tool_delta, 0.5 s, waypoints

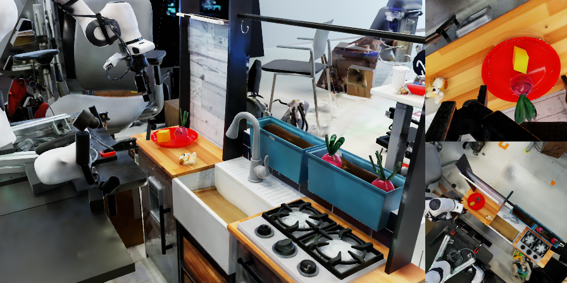R -234 447 1443, 24 97 1, -8 1 100, 87. Camera 735, 0 39 92, 100 0 0

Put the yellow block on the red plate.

R499503499500500500499
